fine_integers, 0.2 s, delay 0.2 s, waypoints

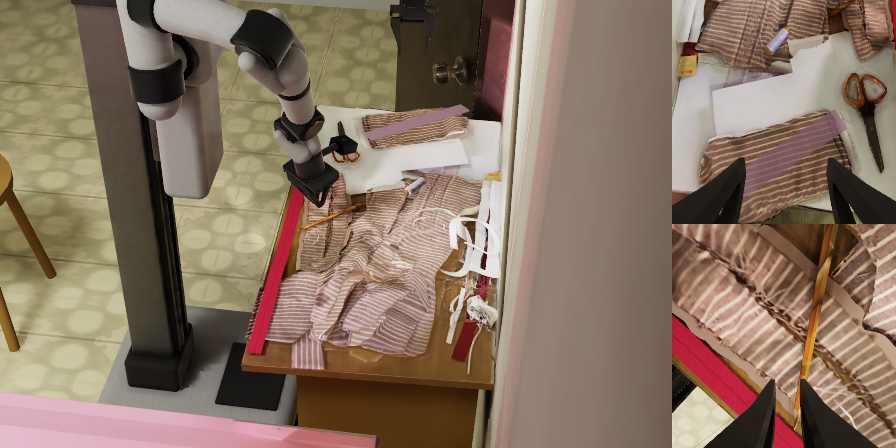R 295 -55 54, 12 16 -98, 76 -64 -2, 15. L 446 296 207, 6 -64 -77, -100 -9 0, 51. Base. Camera 591 -1774 1453, -11 76 -64, 99 15 0
29536,-5477,5359,-27477,-12750,-2704,1453,44579,29589,20675,19072,-17447,6968,5092,0,0,0

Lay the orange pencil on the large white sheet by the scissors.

29714,-5140,5182,-27833,-12483,-2446,1434,44559,29621,20530,19020,-17508,6886,5186,0,-1,6
